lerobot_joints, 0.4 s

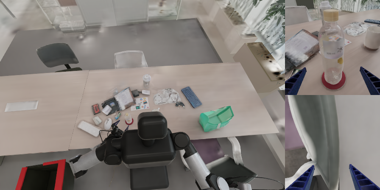R joints 75 -37 -39 -64 -109 57 -101, -328 -591 126, 0 -18 -98, -100 1 0, 67. L joints 26 68 -40 -118 51 -34 112, 254 197 141, 80 -56 -21, -57 -82 0, 103. Camera -103 33 1374, 47 -3 -88, -9 -100 -1
{"right_j1.pos": 75.2, "right_j2.pos": -36.7, "right_j3.pos": -38.9, "right_j4.pos": -64.2, "right_j5.pos": -108.8, "right_j6.pos": 57.0, "right_j7.pos": -100.5, "right_grip.pos": 64, "left_j1.pos": 25.6, "left_j2.pos": 68.2, "left_j3.pos": -39.6, "left_j4.pos": -117.8, "left_j5.pos": 51.3, "left_j6.pos": -33.7, "left_j7.pos": 111.8, "left_grip.pos": 100}

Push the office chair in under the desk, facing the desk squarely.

{"right_j1.pos": 70.0, "right_j2.pos": -37.3, "right_j3.pos": -37.1, "right_j4.pos": -58.6, "right_j5.pos": -107.8, "right_j6.pos": 55.9, "right_j7.pos": -102.9, "right_grip.pos": 54, "left_j1.pos": 25.6, "left_j2.pos": 68.2, "left_j3.pos": -39.6, "left_j4.pos": -117.8, "left_j5.pos": 51.3, "left_j6.pos": -33.7, "left_j7.pos": 111.8, "left_grip.pos": 100}
